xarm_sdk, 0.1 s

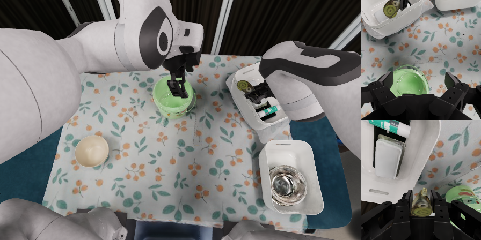R 472 -225 174, 29 36 -89, -76 66 2, 29. L 432 0 266, -5 -35 -93, -99 11 1, 85. Camera 80 7 838, 37 1 -93, 8 -100 2
right.set_servo_cartesian([472.0, -225.2, 173.7, 179.0, 27.6, -131.4])
right.set_gripper_position(291)
left.set_servo_cartesian([432.1, -0.5, 265.9, 179.1, -20.9, -95.9])
left.set_gripper_position(848)

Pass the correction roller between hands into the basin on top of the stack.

right.set_servo_cartesian([487.7, -257.5, 157.9, 178.9, 25.2, -141.3])
right.set_gripper_position(1)
left.set_servo_cartesian([427.8, 35.5, 275.1, 179.9, -19.7, -96.5])
left.set_gripper_position(846)
